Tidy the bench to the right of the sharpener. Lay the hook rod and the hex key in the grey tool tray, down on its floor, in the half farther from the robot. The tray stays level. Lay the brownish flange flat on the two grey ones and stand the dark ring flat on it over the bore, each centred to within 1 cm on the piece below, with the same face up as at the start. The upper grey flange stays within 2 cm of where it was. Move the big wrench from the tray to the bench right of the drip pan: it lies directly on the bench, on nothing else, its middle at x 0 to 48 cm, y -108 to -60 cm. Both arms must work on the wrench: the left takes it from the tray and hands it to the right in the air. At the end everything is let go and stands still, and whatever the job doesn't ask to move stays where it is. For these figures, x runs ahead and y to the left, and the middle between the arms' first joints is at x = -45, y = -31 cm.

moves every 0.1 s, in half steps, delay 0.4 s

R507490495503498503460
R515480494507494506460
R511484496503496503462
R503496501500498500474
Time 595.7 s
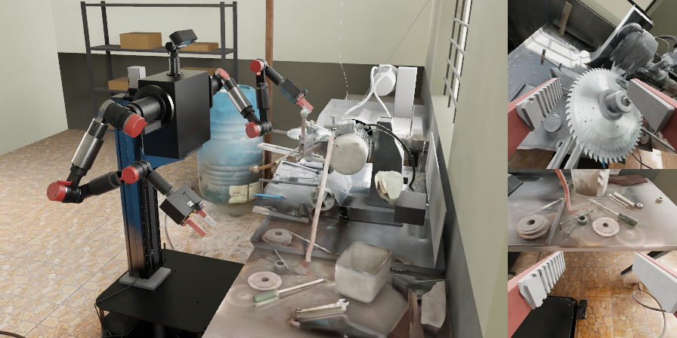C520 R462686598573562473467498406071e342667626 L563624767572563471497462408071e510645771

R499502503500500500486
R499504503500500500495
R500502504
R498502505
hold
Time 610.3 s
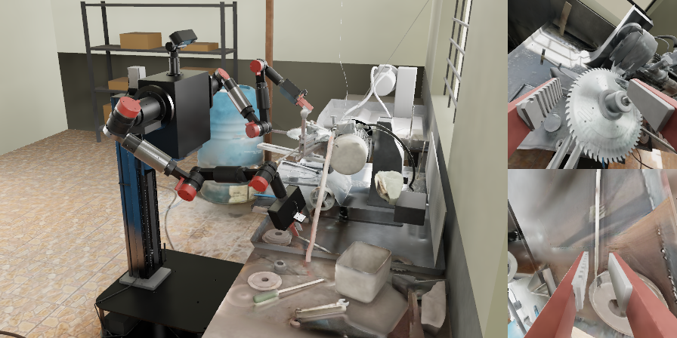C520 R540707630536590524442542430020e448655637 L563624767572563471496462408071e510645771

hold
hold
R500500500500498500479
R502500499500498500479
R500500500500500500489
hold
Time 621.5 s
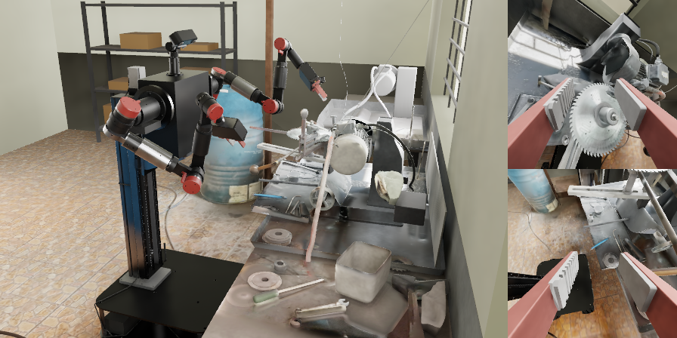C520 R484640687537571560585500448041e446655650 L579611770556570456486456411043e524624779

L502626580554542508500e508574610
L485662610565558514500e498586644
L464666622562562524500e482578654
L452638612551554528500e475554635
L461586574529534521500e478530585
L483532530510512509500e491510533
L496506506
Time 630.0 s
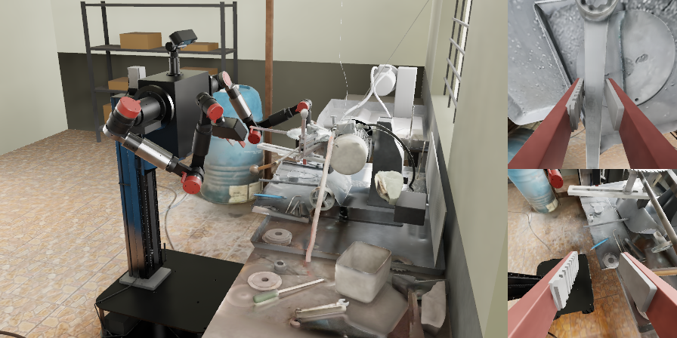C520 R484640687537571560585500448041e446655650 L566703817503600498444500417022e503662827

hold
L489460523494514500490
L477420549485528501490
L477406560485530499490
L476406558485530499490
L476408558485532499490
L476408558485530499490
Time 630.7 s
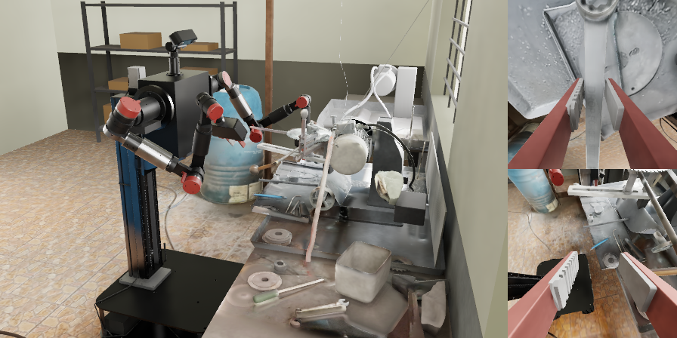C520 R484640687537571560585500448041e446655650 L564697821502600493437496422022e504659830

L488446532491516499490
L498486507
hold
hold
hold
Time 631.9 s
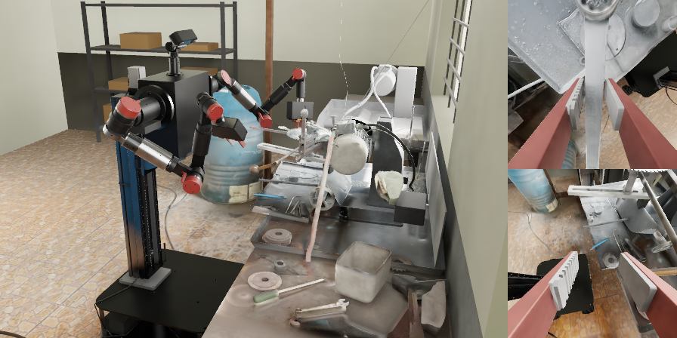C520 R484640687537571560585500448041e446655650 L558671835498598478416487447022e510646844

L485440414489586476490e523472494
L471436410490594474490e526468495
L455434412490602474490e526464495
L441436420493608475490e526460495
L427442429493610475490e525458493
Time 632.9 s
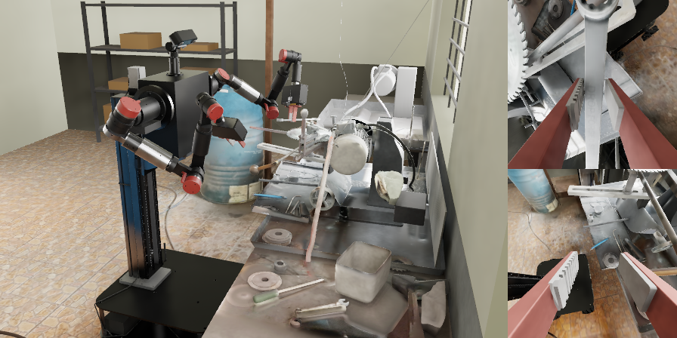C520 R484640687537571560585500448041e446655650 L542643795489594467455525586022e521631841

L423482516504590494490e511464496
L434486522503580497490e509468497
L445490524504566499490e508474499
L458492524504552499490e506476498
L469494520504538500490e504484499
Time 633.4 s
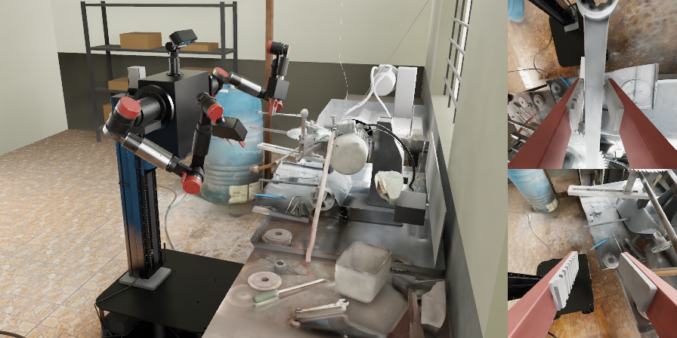C520 R484640687537571560585500448041e446655650 L517635791477596485552526582022e525620840

L483496513503522501490e502490499
L495498504500508500490e500496500
hold
hold
hold
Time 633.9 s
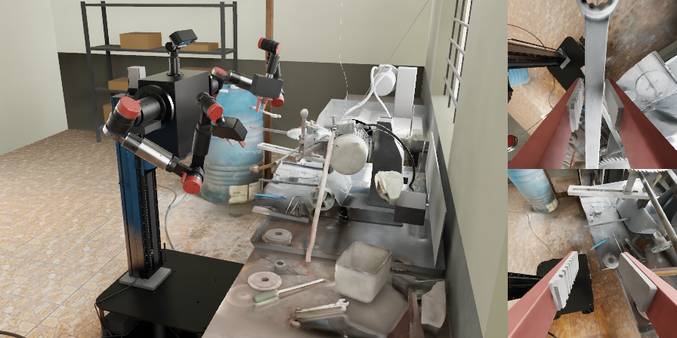C520 R484640687537571560585500448041e446655650 L505632797474596501586523546022e527614839

hold
L502502495e502502495
L507506478499506503490e507508478
L511514453497512503490e514514457
L515520431496516506490e516520434
L515526413496522506490e518526415
L511532398495526504490e514528399
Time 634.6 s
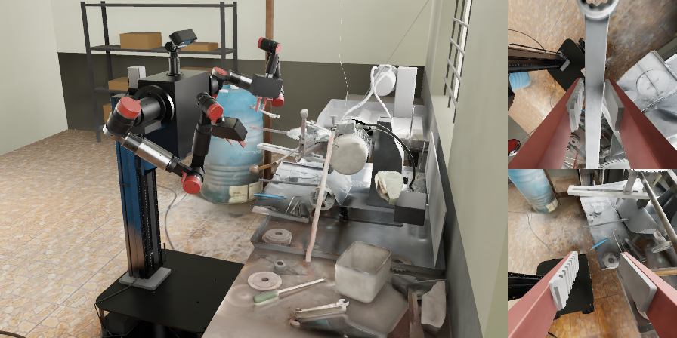C520 R484640687537571560585500448041e446655650 L505633797474596502587523543022e528614837

L504538383496528501490e507528387
L497542375497532499490e499524375
L488542370499534496490e488520368
L479542367499536492490e478516365
L469538371499538485490e466510368
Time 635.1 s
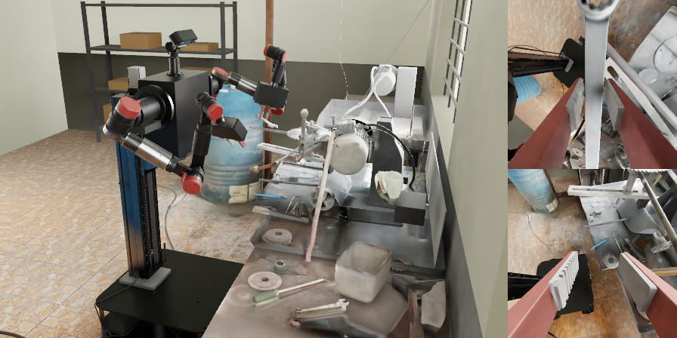C520 R484640687537571560585500448041e446655650 L509639775471596504593528524022e531620816

L466532378498536484490e457506377
L462526386498536482490e452500388
L461518399497532480490e449496402
L463510411495528481490e451494418
L467504429496524482490e457492435
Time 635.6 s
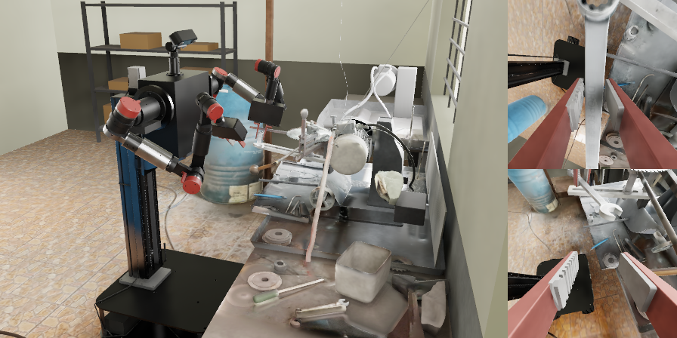C520 R484640687537571560585500448041e446655650 L504651740481597512598520491022e526624782

L475500450495518487490e466492453
L485498471497510492490e480496475
L498498490e477518479
Le472534481
Le469546479
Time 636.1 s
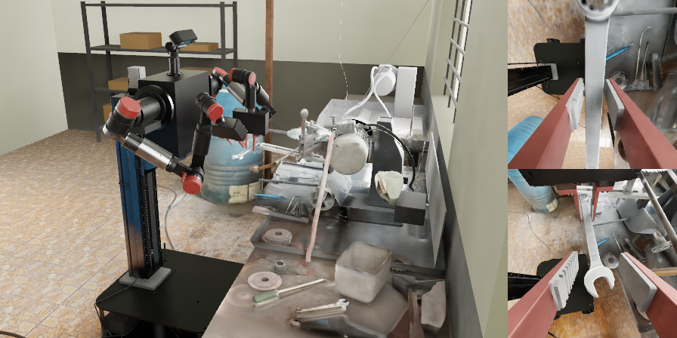C520 R484640687537571560585500448041e446655650 L494654716501599511593503465022e515622760

Le466548478
Le466548478
R508524523497490503500e491510503
R521578569488474507500e469530507
R518596577484472508500e465532509
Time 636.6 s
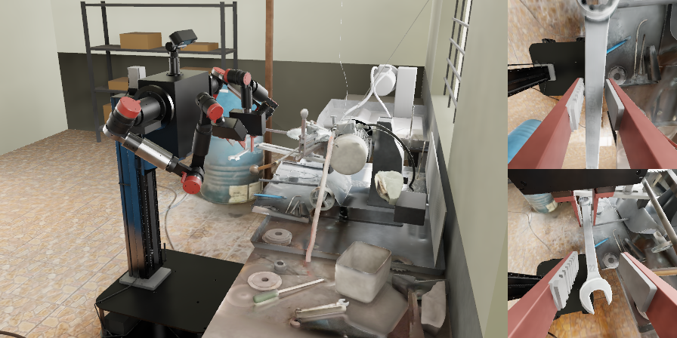C520 R484640687537571560585500448041e445656650 L493654714504599510592500462022e516617759

R505550537493488505500e482516504
R500510506
hold
hold
hold
R500500500500498500460
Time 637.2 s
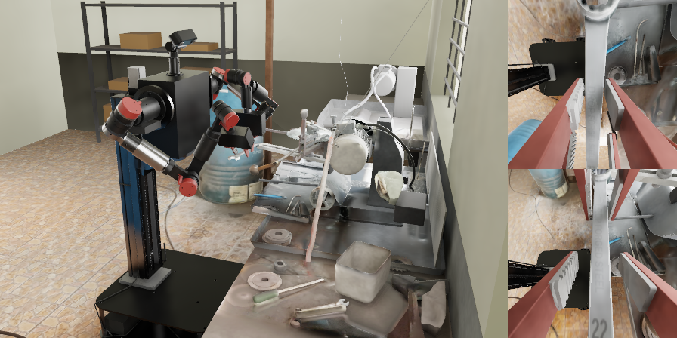C520 R487653700525576559592499462041e440660652 L493654714504599510592500462022e516617759

R500500500500500500460
R500500500500500500469
R500500500500500500476
R500500500500500500476
R500500500500500500476
hold
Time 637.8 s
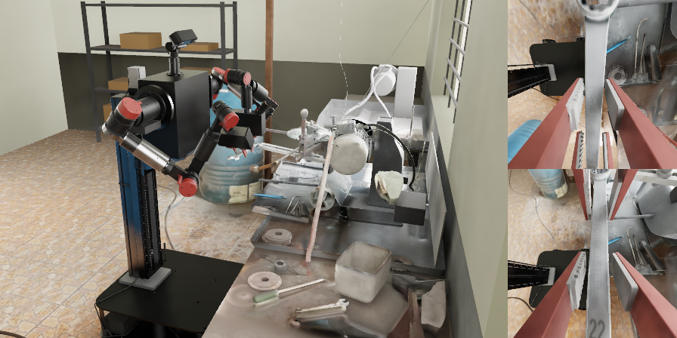C520 R487654699525576559592500462025e440660652 L493654714504599510592501461022e516616759

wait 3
L500500500500500500524
L500500500500500500524
L500500500500502500519
L500500500500502500506
Le497506497
Le494512496
Le494510496
L504460511e491498488
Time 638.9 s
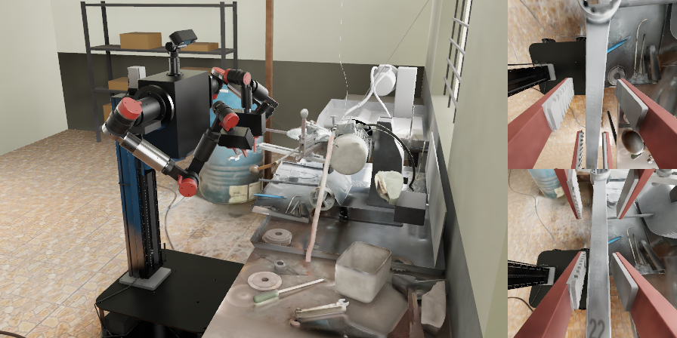C520 R487654699525577559592500461025e440661651 L493654714504599510592500462045e516616759

L508420523e487486481
L509430531
L512450538
L515454541
L515454539e510484509
L508474523e503492503
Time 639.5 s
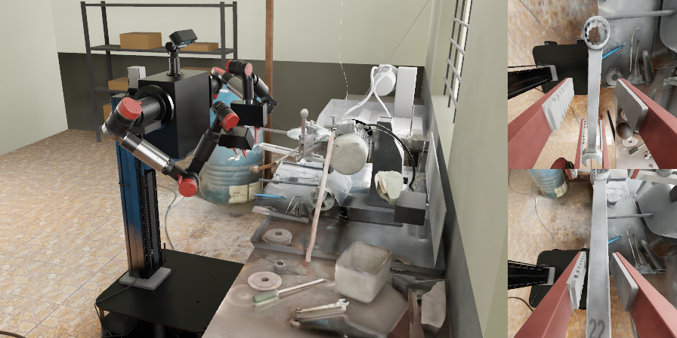C520 R487654699525577559592500461025e440661651 L495644717504599510592501461045e516614758

L501494504
hold
hold
R516496479504508494490e497506486
R553484423514528480490e481526454
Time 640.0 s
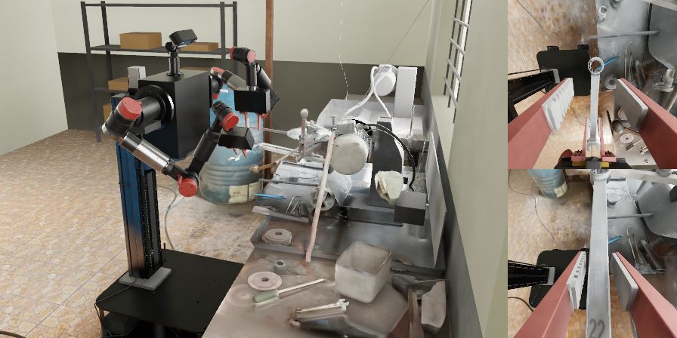C520 R487654699525577559592500461025e440661650 L498634726504599510592500461045e518610760

R582468353518548463490e460544421
R577458305512558453490e444548406
R548456307503554456490e440542411
R517468368498536471490e456524439
R502488448496514489490e481510477
R499500492
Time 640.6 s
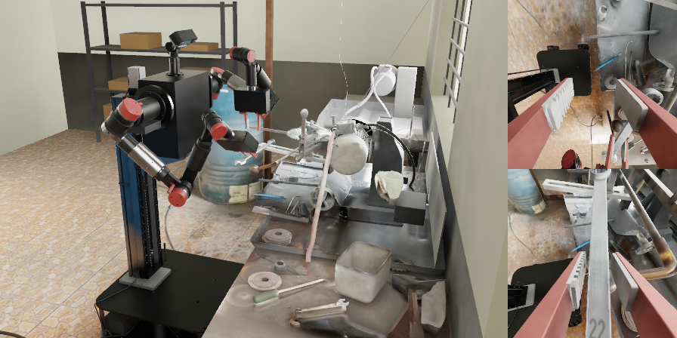C520 R500648677555562556578487438025e435666641 L498634726504599510592500461045e518610760

hold
hold
hold
R510502488503504501490e499500498
R536508448510520505490e498500494
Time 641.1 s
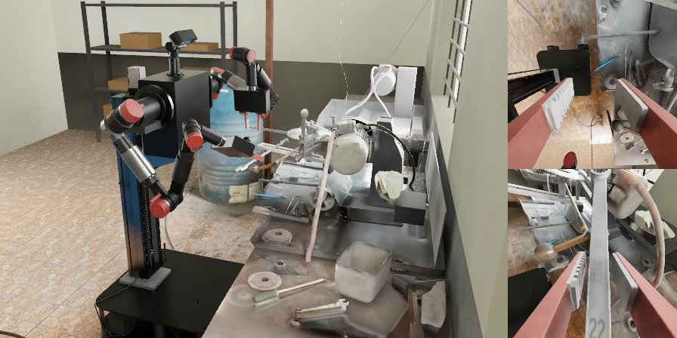C520 R504643654575551541559474424025e427672629 L498634725504599510592500461045e518610760

R563520394520538508490e495502491
R579540343526554512490e493502486
R577564297527568516490e493502481
R558592259525576516490e490502478
R528620236524580519490e488502474
R491644233518580521490e490500474
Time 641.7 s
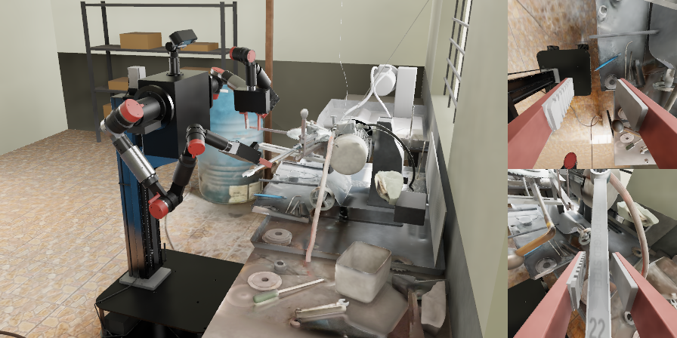C520 R514646638581550530543485411025e426672628 L498634725504599510592500461045e518610760

R454656246513576523490e488500474
R421660273511568524490e488500473
R402650308506560521490e487500475
R397634348501550521490e488500479
R409610391501536519490e491500482
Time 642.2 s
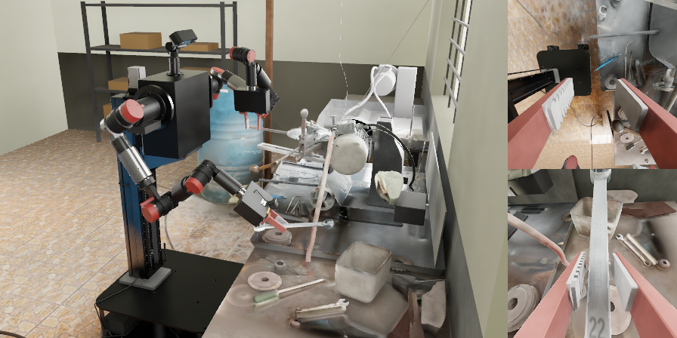C520 R521678569576563482471508405025e423672622 L498634725504599510592500461045e518610760

R430578426500524513490e493500486
R457544458500514506490e495500493
R484514487e497500499
hold
hold
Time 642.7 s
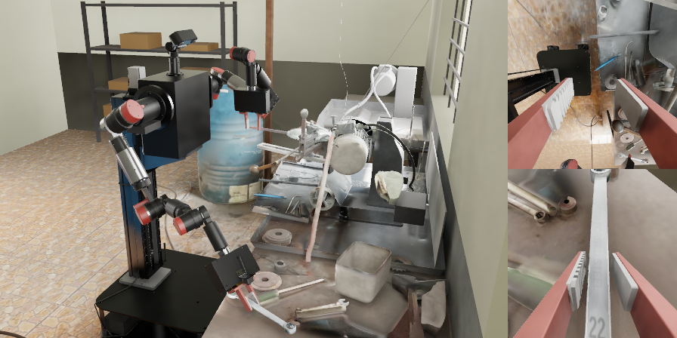C520 R497714527547576455430502429025e420672616 L498634725504599510592500461045e518610760

hold
hold
R500500500500500500515
R500500500500500500516
R500500500500500500511
hold
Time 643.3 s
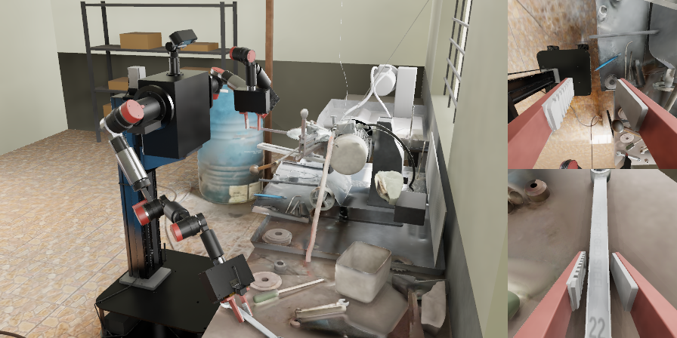C520 R493718523543577453427500432025e420672615 L498634725504599510592500461045e518610760

hold
hold
R493472509
R487444516
R502442540487500500508
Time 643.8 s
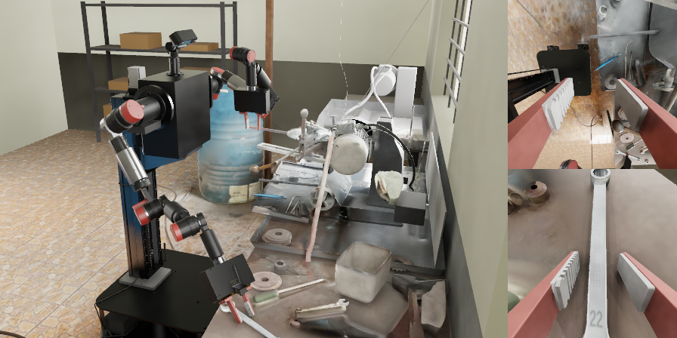C520 R493717523544577453427500432040e420672616 L498634725504599510592500461045e518610760

R518446561477500500508
R524450572476498498511
R524448570476498498509
R513472540485500501500
R503496509
hold
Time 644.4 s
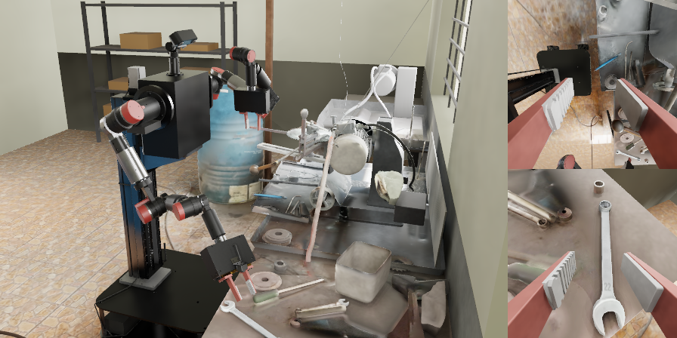C520 R494703532544571444426493433050e419674625 L498634725504599510592500461045e518610760

hold
hold
R505498502499496498500e497502497
R518496508499490498500e489504487
R532492516499484496500e485506476
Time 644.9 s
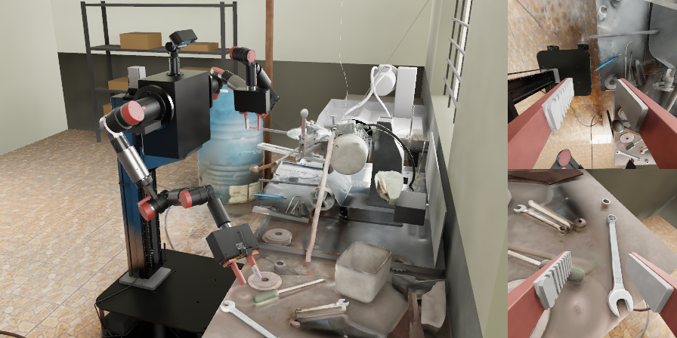C520 R497697540544565439427487433056e418675633 L498634725504599510592500461045e518610760

R543488525498476494500e475508467
R550492537499470496500e469508456
R550498548499464498500e462508450
R543506559499460498500e457506446
R533516567503460501500e451504443
R521526573504460505500e451498441
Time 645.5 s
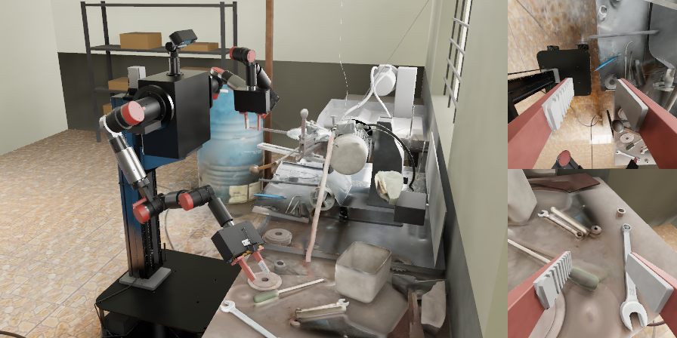C520 R505695544556563446437489423056e414677628 L498634725504599510592500461045e518610760

R506534574504462505500e449496442
R492544571507464508500e448494447
R481546564510468509500e454490451
R474540556510474509500e459488458
R472536545509478507500e464490466
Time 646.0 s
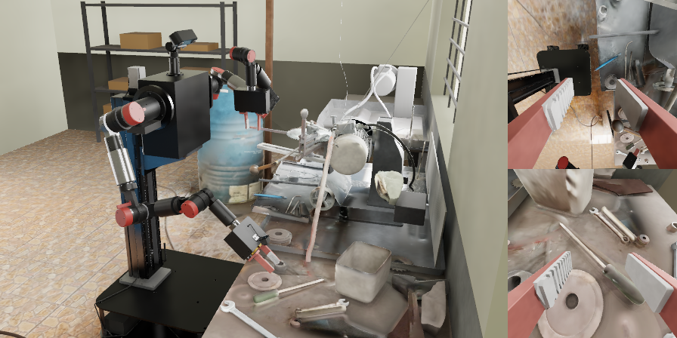C520 R515699563571564471470491405056e402678613 L498634725504599510592500461045e518610760

R477528530507484506500e474492476
R485516516504492505500e486494486
R494506507e493498494
hold
hold
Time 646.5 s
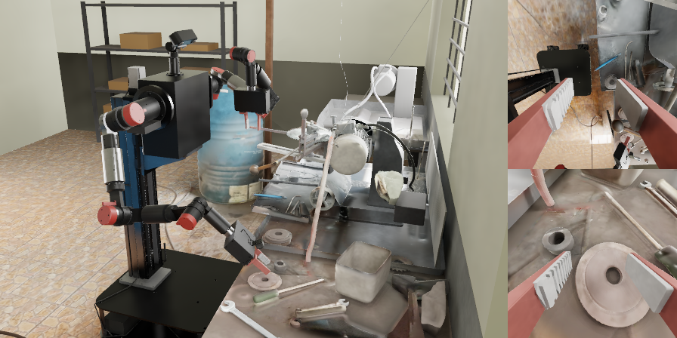C520 R510710579571571496497497400056e391675602 L498634725504599510592500461045e518610760

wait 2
R500502500
R500504500
R500506500
R500508500
R500508500
R500506500
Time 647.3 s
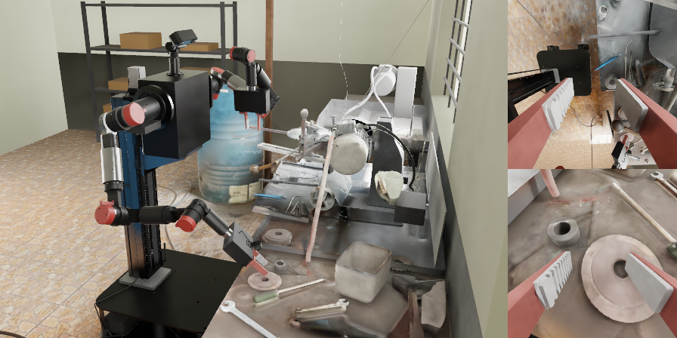C520 R508712580570572498499498400056e390675600 L498634725504599510592500461045e518610760

R500504500
R501506502
R501508502
R500506500
R500506500
